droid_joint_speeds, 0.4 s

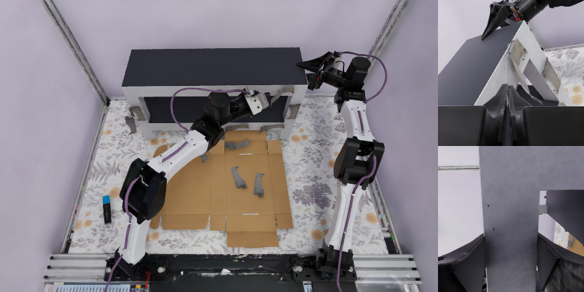R joints -12 142 130 12 -66 90, 614 -262 305, 59 81 1, 0 1 -100, 50. L joints -36 121 101 26 28 29, 472 -130 333, 42 -90 10, -73 -40 -55, 2. Camera -113 9 977, 52 2 -85, 0 -100 -2

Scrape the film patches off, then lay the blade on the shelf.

[0.00, 0.00, 0.00, 0.00, 0.00, 0.00, 0.90, 0.00, -0.01, -0.01, 0.02, -0.02, 0.01, 1.00]
